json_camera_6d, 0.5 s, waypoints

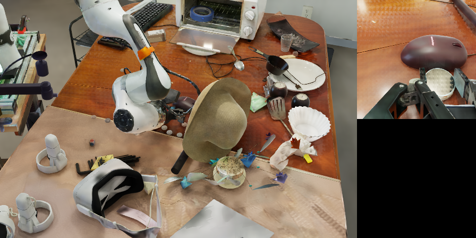R 0 -28 1560, 46 -10 88, 85 32 -41, 44. Camera 1009, 0 -76 -65
{"arm": {"position": [0.000, -0.028, 1.560], "rotation": [0.246, -0.941, -0.232, 0.855, 0.323, -0.406], "gripper": 0.044}}

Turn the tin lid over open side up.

{"arm": {"position": [-0.003, -0.042, 1.547], "rotation": [0.240, -0.944, -0.228, 0.857, 0.316, -0.408], "gripper": 0.038}}
